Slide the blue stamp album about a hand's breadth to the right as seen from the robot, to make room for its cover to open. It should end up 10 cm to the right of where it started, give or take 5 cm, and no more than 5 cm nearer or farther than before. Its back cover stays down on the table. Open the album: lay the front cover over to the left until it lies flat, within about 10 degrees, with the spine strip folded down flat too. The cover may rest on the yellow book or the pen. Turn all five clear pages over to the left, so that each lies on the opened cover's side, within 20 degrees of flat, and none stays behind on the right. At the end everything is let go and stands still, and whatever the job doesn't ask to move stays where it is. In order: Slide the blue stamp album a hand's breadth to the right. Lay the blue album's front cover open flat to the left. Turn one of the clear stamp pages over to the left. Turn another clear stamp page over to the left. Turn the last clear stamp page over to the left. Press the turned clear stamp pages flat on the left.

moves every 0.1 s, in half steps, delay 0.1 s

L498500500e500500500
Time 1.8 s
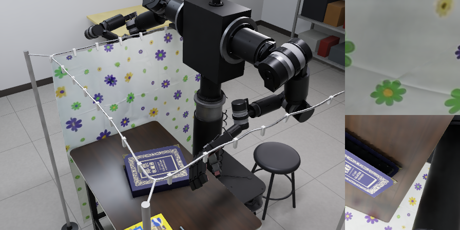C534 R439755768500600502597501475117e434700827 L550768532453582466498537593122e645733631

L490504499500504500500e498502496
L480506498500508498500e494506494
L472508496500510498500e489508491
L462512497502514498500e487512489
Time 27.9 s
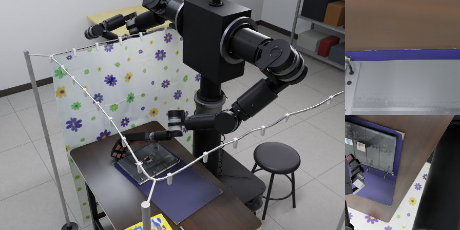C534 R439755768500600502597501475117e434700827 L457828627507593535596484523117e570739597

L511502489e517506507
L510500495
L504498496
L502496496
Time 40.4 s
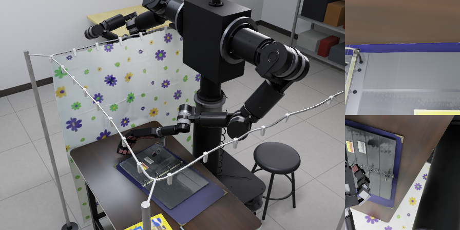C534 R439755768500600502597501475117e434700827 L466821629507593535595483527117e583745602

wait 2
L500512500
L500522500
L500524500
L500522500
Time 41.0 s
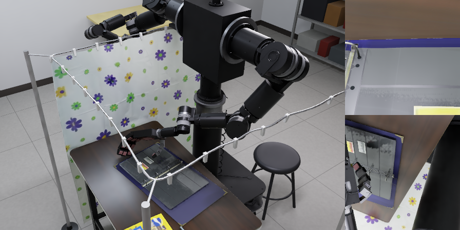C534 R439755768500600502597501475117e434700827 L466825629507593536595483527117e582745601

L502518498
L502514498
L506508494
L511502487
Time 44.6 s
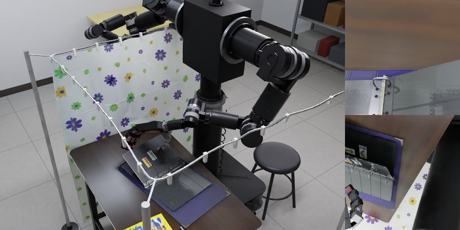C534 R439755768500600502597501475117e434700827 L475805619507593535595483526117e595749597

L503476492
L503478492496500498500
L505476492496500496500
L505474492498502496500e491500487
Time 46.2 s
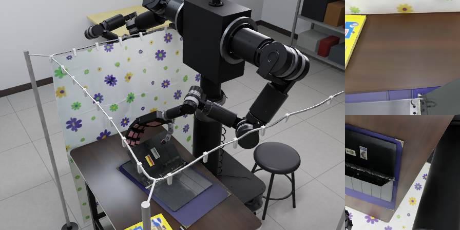C534 R439755768500600502597501475117e434700827 L480787612519594527593473525117e588748591

L509478485e488498471
L507478483496502496500
L509478485
L505484490
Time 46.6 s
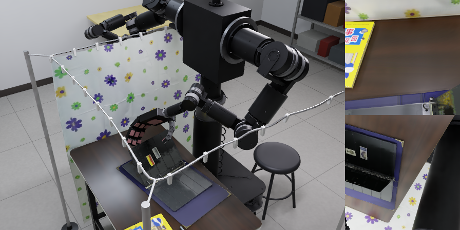C534 R439755768500600502597501475117e434700827 L482783609522594525593472525117e586747587

L507486489498500498500
L511482485498500496500
L513480483498500496500e488496471
L513482483498502496500e487496467
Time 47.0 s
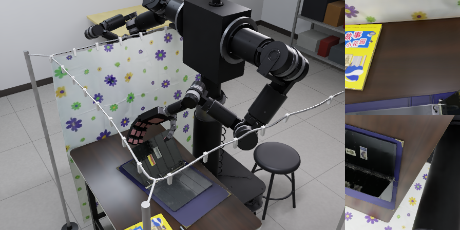C534 R439755768500600502597501475117e434700827 L484779606524594524592470525117e584747585

L511482481496502496500
L511482483496500496500
L511480483498500496500
L509486487
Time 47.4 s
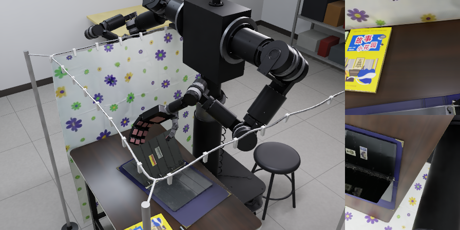C534 R439755768500600502597501475117e434700827 L486775603527594521591468525117e582746580

L509490485498502498500
L513488483498502496500e494496474
L515486481e492494473
L514486479496500496500
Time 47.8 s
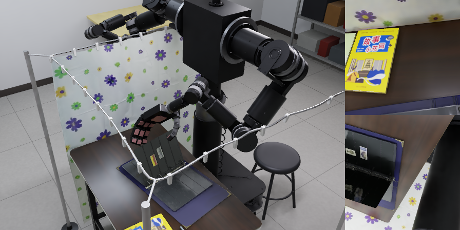C534 R439755768500600502597501475117e434700827 L489772599529593520591466525117e581745577

L515486481
L515486481498502496500
L515486481
L507490487
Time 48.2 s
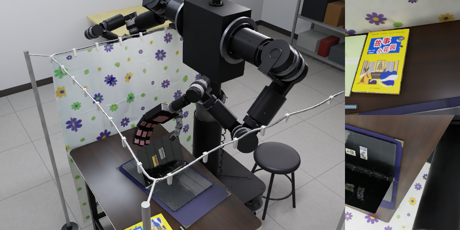C534 R439755768500600502597501475117e434700827 L492769595532593518590464525117e580744574

L509494485498500498500
L515494481496500496500
L516492479
L516492479498500496500
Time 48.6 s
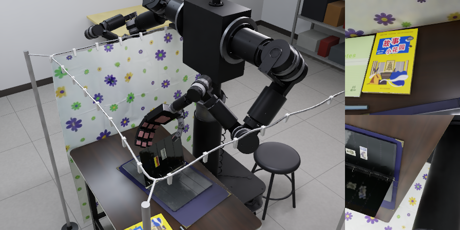C534 R439755768500600502597501475117e434700827 L495768592534593516589463525117e580744572

L516492479
L514490479498502498500
L517492481498502496500
L516496479
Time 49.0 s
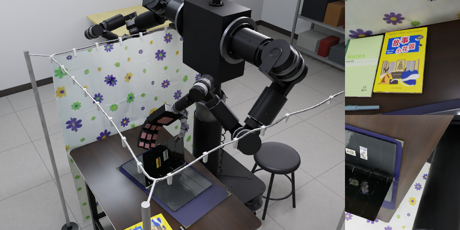C534 R439755768500600502597501475117e434700827 L498766587537592515589461525117e580743569

L516498479498500498500
L518500479498500496500
L516498479
L516498477498500498500
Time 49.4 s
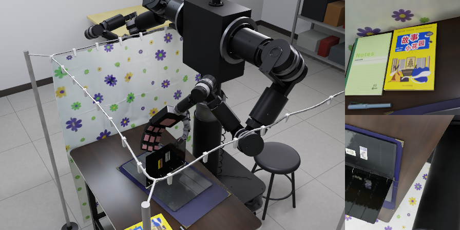C534 R439755768500600502597501475117e434700827 L502765583539591513588459525117e581743566

L518500477498502496500
L511500487
L511502487e509504507
L515504481e519508507
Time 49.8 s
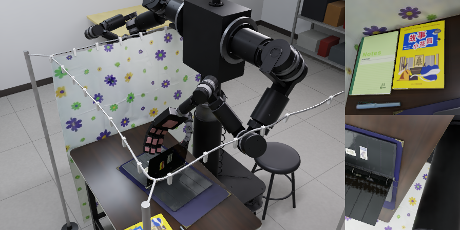C534 R439755768500600502597501475117e434700827 L505765579540591512587458525117e583743564

L519506483
L517506483
L515506483
L513504485
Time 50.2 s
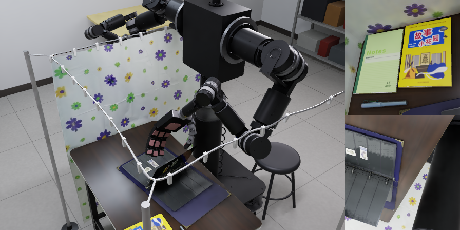C534 R439755768500600502597501475117e434700827 L508766575540591512587458525117e587745564

L513504487
L511504487
L509504489e511506509
L506502494e505506516
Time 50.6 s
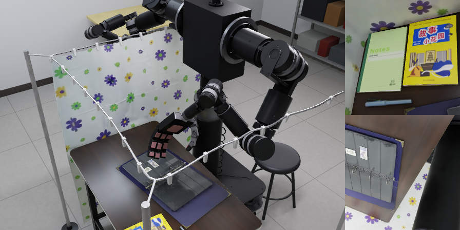C534 R439755768500600502597501475117e434700827 L511767572540591512587458525117e589745562

L500490504
L496478506
L492472507
L492472507
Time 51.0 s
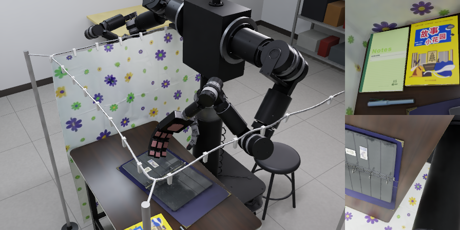C534 R439755768500600502597501475117e434700827 L511764573541591512587458525117e587745564

L494482504
L496494502
Le497502512
Le499502512
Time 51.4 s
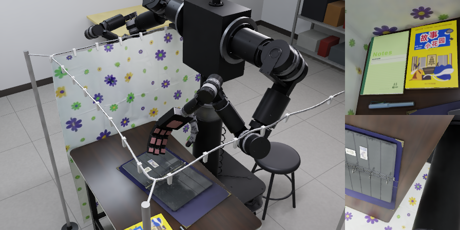C534 R439755768500600502597501475117e434700827 L510761573540591512587458525117e584744565

hold
hold
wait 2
L498502502e500502504
L487508513502502502500e503502508
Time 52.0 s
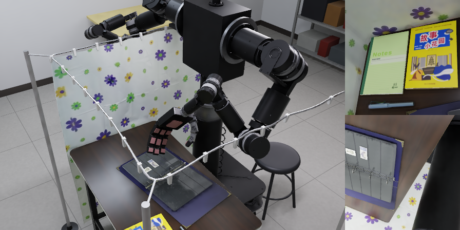C534 R439755768500600502597501475117e434700827 L510761574540591512587458525117e584744566

L474518526506504504500e505504516
L465528539510504505500e508508523
L456536551513506507500e510508529
L448544560513506509500e511510535
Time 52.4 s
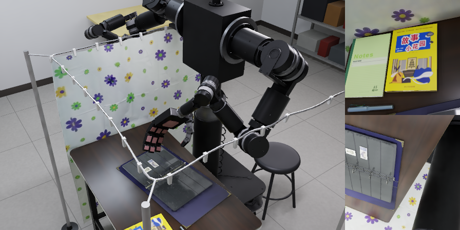C534 R439755768500600502597501475117e434700827 L503766580537592516590460520117e585745570

L443550568515506511500e511510539
L441556575515506511500e513510543
L442562577515502511500e514508549
L444568578515500513500e516508553
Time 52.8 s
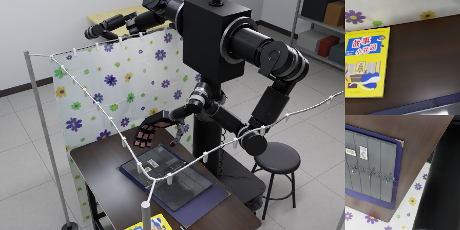C534 R439755768500600502597501475117e434700827 L490777595529592524594467512117e587747578

L450572578513498513500e518508553
L456574576511496513500e518506555
L463576571509494513500e518504555
L471576568505492512500e516500555
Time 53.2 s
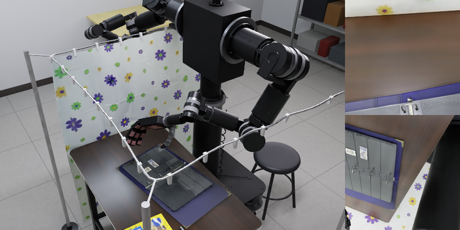C534 R439755768500600502597501475117e434700827 L478792610518593533597477512117e591748589

L481576562503492510500e516498555
L488572555501492510500e516496553
L498568550499490508500e516496549
L503564544496490506500e515494545
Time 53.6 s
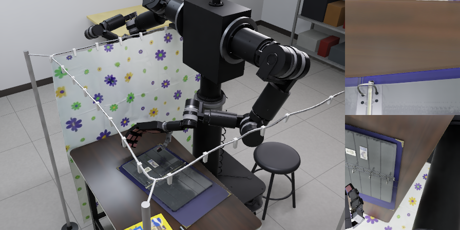C534 R439755768500600502597501475117e434700827 L473807622507594534597486518117e594748601

L509558537494492506500e513494541
L512550531494492506500e515494537
L516540527494492504500e512494531
L516530521494494502500e510494525
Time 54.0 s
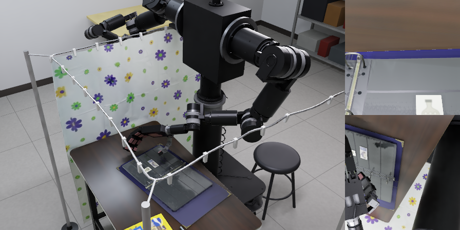C534 R439755768500600502597501475117e434700827 L475819629500595530596492526117e597747609

L511522515e505496520
L507514510498498502500e503498512
L502504504e502500504
hold
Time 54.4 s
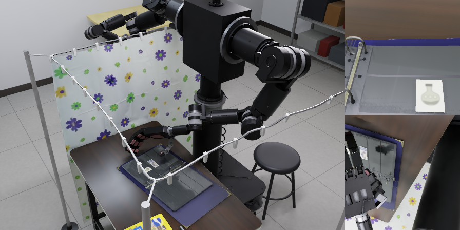C534 R439755768500600502597501475117e434700827 L477823631497596528596494528117e598746612

hold
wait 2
L500512500
L500522500
L500524498
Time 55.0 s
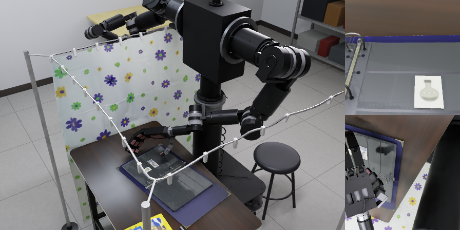C534 R439755768500600502597501475117e434700827 L477824632497596528596495528117e598746611

L500522498
L502518498
L502514498
L505508492
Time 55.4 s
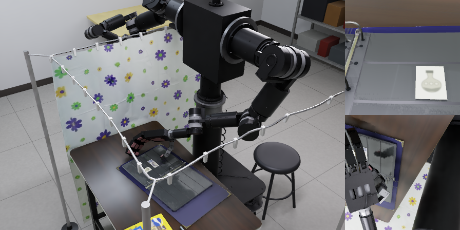C534 R439755768500600502597501475117e434700827 L477828632497596528596495528117e596747608

L509502487
L511500489
L511502489
L507500491
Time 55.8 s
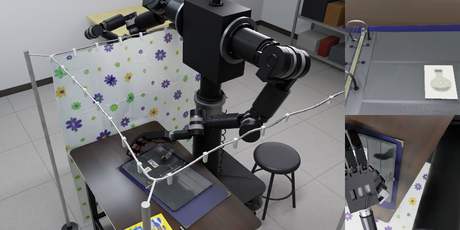C534 R439755768500600502597501475117e434700827 L479829629497596528596495528117e598748607

L504496496
L504494498
L504496498
L504496498
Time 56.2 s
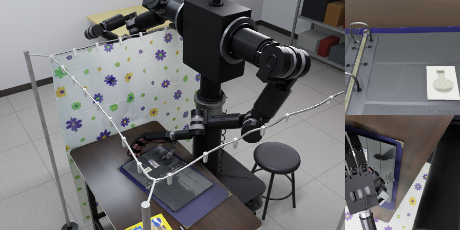C534 R439755768500600502597501475117e434700827 L480828629497596528596495528117e600748606

L504494498
L504492496
L502492496
L502490498
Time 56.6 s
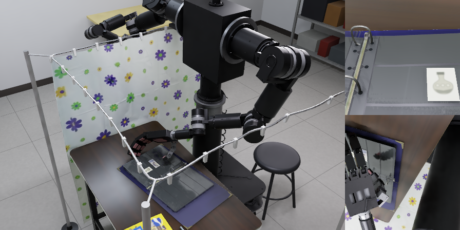C534 R439755768500600502597501475117e434700827 L480827628497596528596495528117e601748607

L504488498
L504488496
L504488496
L504486496
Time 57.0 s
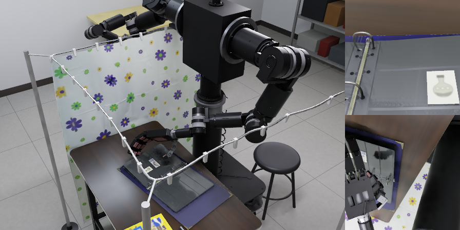C534 R439755768500600502597501475117e434700827 L481824627497596528596495528117e603748608

L506484496e510502495
L506484496e510502493
L504482494
L504480494
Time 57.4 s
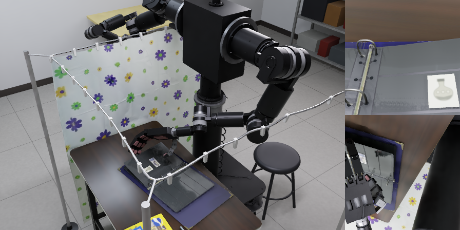C534 R439755768500600502597501475117e434700827 L482820626497596528596495528117e605749608

L506480494
L508480493
L508478493
L508478493
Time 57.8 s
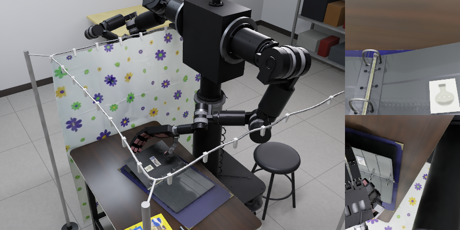C534 R439755768500600502597501475117e434700827 L483816625497596528596495528117e607748609

L507476491
L509476491
L509476491
L506484494
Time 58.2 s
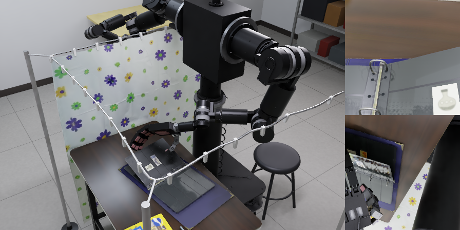C534 R439755768500600502597501475117e434700827 L484810624497596528596495528117e610748610

L505484492
L507478491500500496500
L506486494
L504484494502500498500e500500496
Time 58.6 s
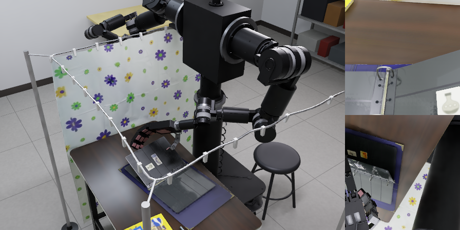C534 R439755768500600502597501475117e434700827 L486807622499596528596493528117e611748611

L505478492502500496500
L503478490
L503478490500500496500
L505476490501500492500
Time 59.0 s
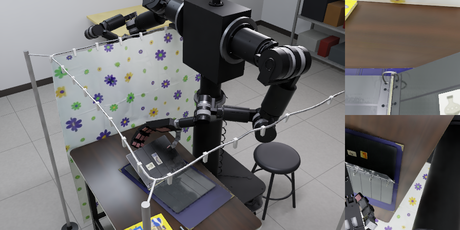C534 R439755768500600502597501475117e434700827 L487803620501596528596490528117e611748611

L505474490501500492500
L502484494
L501486492500500498500
L505480490502500494500
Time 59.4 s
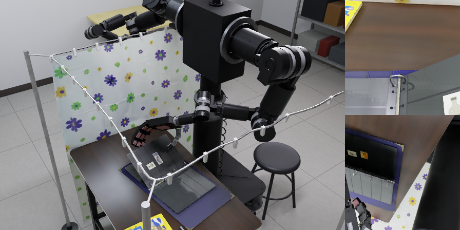C534 R439755768500600502597501475117e434700827 L488798619506596529595486528117e609747612

L507476487502500494500
L503480490e493504483
L503482490500500496500e490506475
L505480486499502492500
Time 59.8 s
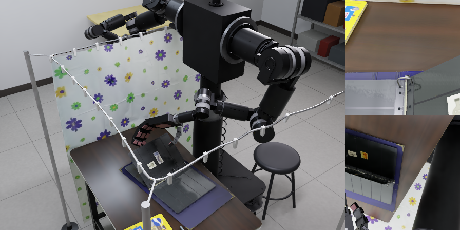C534 R439755768500600502597501475117e434700827 L489794617509595530594482528117e607748610

L505476484502502494500
L505476484502502494500
L503484488
L503484486500502496500e487506467
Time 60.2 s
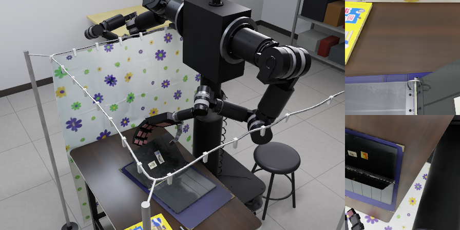C534 R439755768500600502597501475117e434700827 L490790614515594531594477526117e603748606

L507482483500504496500e485508457
L504478478500506496500
L506480479502504494500
L504478480500504494500
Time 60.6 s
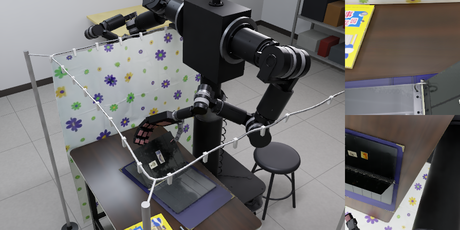C534 R439755768500600502597501475117e434700827 L492786610519593531594473523117e600749600

L505482486
L505484484500502498500e487502467
L509484481502504496500e485502459
L506482475500506494500
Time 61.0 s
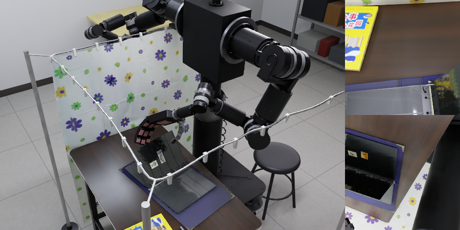C534 R439755768500600502597501475117e434700827 L493782607523592531593470520117e597749595

L506482477500504494500
L506482477500504496500
L508482479500504496500
L508482479500504496500
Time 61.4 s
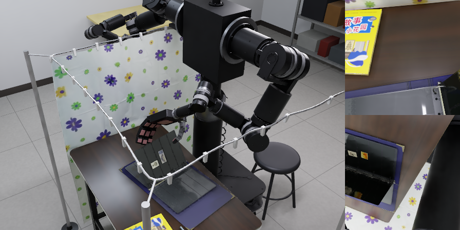C534 R439755768500600502597501475117e434700827 L495778602528591530593466517117e593749590

L507486481500504496500
L506486479500504496500
L508486477500504496500
L510488477500504496500
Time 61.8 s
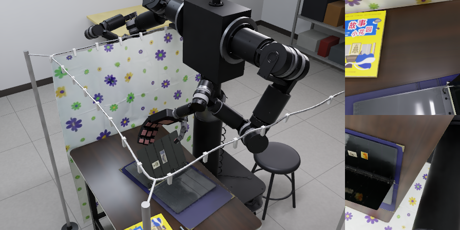C534 R439755768500600502597501475117e434700827 L497775598532590529592463514117e590748586

L510488477500504494500
L510486475500504494500
L510486475500504496500
L510488475500504496500
